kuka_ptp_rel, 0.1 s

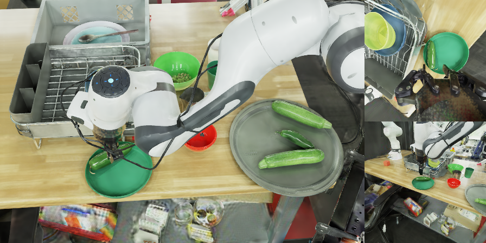R joints 7 55 20 -73 -42 136 -15, 768 244 111, 30 -15 -94, -80 50 -33, 58. Camera 285 673 941, 33 -56 -76, -86 -51 0

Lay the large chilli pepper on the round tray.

PTP_REL {A1 0.18, A2 0.75, A3 -0.07, A4 0.73, A5 -0.04, A6 -0.18, A7 -0.54}
GRIP(58.0)
